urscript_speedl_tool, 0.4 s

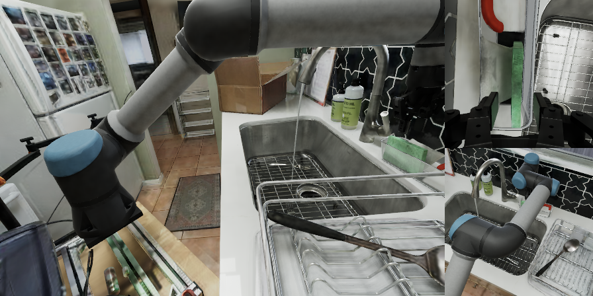R 481 247 517, 0 100 1, -99 0 -12, 36. Camera 378, -5 43 90, 99 12 0

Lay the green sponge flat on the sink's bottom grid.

speedl(in_tool([0.012, 0.001, 0.071, 0.01, 0.00, 0.02]), a=5)
rq_move(148)
